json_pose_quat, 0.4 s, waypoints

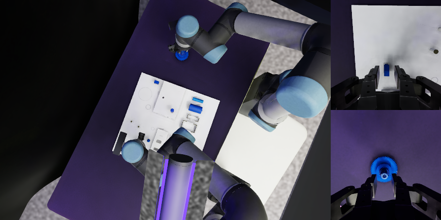R 456 -234 82, 0 -1 -100, -77 -64 1, 25. L 455 235 47, 1 0 -100, 9 -100 0, 26. Camera 373 134 1343, 3 -7 -100, -91 -42 0
{"right": {"position": [0.456, -0.234, 0.082], "rotation": [0.003, 0.905, -0.426, 0.000], "gripper": 0.025}, "left": {"position": [0.455, 0.235, 0.047], "rotation": [0.002, 0.999, 0.047, 0.007], "gripper": 0.026}}

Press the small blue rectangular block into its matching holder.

{"left": {"position": [0.452, 0.235, 0.040], "rotation": [0.001, 0.999, 0.047, 0.005]}}
